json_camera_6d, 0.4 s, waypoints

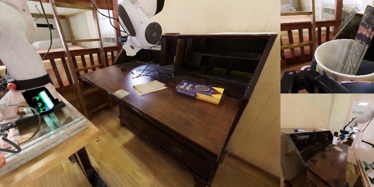R -66 -327 690, -33 -35 87, 94 -18 29, 82. Camera 273, -2 -88 -48
{"arm": {"position": [-0.066, -0.327, 0.690], "rotation": [-0.060, -0.917, -0.394, 0.941, -0.184, 0.285], "gripper": 0.082}}

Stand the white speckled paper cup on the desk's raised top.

{"arm": {"position": [-0.019, -0.433, 0.729], "rotation": [-0.034, -0.937, -0.348, 0.988, -0.085, 0.131], "gripper": 0.082}}
